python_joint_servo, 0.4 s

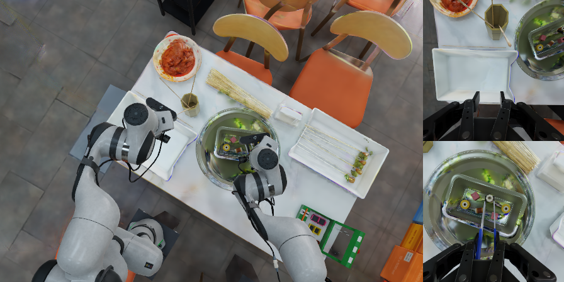R joints 0 27 32 -114 -20 141 3, 543 56 121, 9 7 -99, 66 -75 1, 35. L joints 6 -21 14 -140 6 119 15, 400 432 278, -1 1 -100, 0 -100 -1, 45. Camera 352 144 1475, 12 8 -99, 52 -85 0
right.servo_j([0.007, 0.467, 0.564, -1.983, -0.353, 2.456, 0.051])
right.gripper.move(0.035)
left.servo_j([0.100, -0.363, 0.237, -2.441, 0.112, 2.069, 0.264])
left.gripper.move(0.045)

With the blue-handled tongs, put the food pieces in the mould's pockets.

right.servo_j([-0.013, 0.438, 0.574, -2.012, -0.326, 2.464, 0.012])
right.gripper.move(0.033)
